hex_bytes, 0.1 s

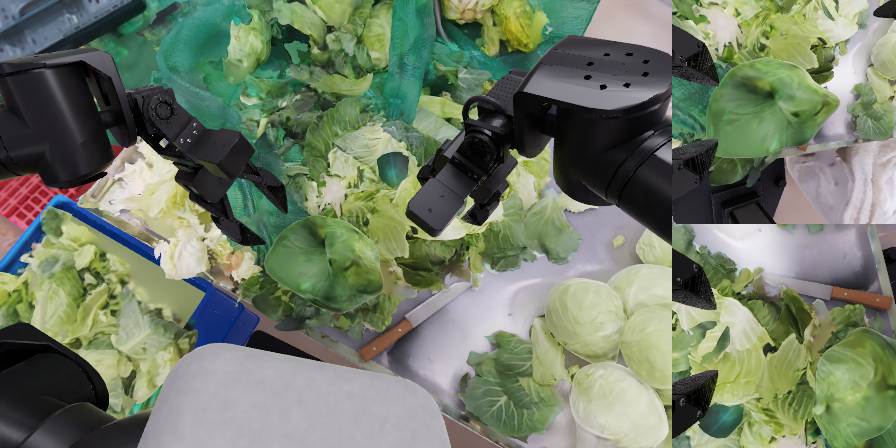R 172 624 252, -1 100 3, -75 -2 66, 61. L -102 637 220, 50 81 -30, -53 1 -85, 53. Camera 813, 0 94 33, 100 0 0

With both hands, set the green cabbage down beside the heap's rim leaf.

8E07BB8227E78A29F96A480080080080080080069C
